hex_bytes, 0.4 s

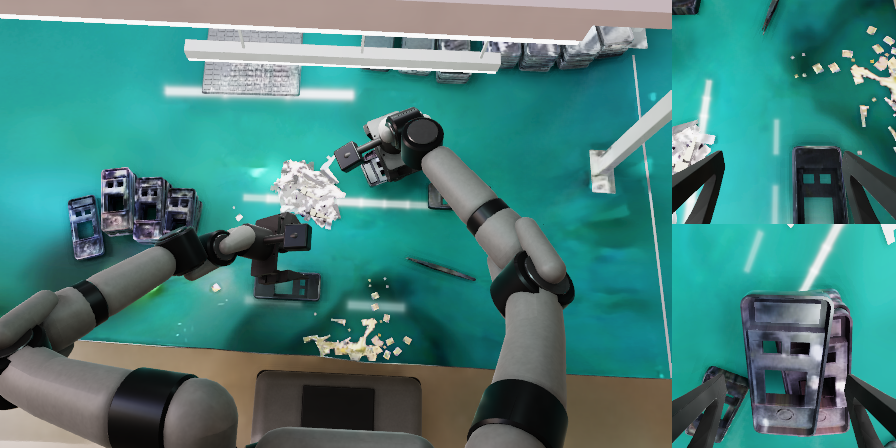R 112 1066 471, 1 100 0, -38 1 92, 75. L -52 1057 278, 72 70 -2, -5 2 -100, 75. Camera 1169, 1 95 31, 100 -1 0

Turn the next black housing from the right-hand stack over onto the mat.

7F67F98367EF80D81B27B800800800800800800289
